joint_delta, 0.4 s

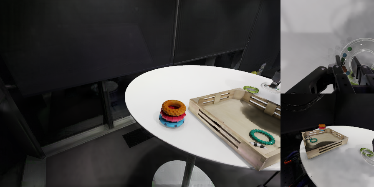R joints -23 15 -13 -126 17 143 -49, 474 -319 41, 14 8 -99, -1 100 8, 23. Camera 278 557 360, 77 -42 -48, -50 -86 -4

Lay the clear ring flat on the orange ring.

R552408505479424444619477
